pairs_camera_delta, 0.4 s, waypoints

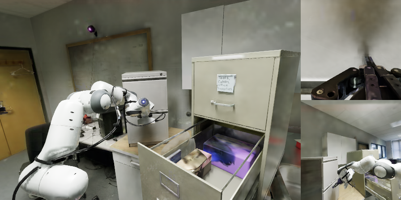R -46 161 1287, 0 43 90, -100 6 -3, 0. Camera 744, -6 -97 -23

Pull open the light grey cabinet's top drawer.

position x=+6 y=-4 z=-66 rotation rx=+2.6 ry=-2.1 rz=+4.8 grip=+44
